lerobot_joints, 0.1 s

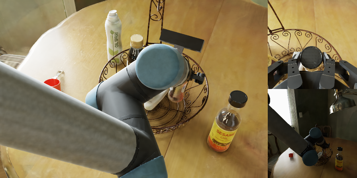R joints -200 -68 120 -175 -57 -40, 650 50 153, 60 36 -71, 50 -86 -1, 46. Camera 260 -290 675, 37 53 -76, 82 -57 0
{"j1.pos": -199.7, "j2.pos": -67.8, "j3.pos": 120.3, "j4.pos": -174.7, "j5.pos": -57.4, "j6.pos": -40.2, "grip.pos": 54}

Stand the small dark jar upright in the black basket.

{"j1.pos": -199.9, "j2.pos": -65.9, "j3.pos": 120.8, "j4.pos": -177.3, "j5.pos": -57.3, "j6.pos": -40.3, "grip.pos": 8}
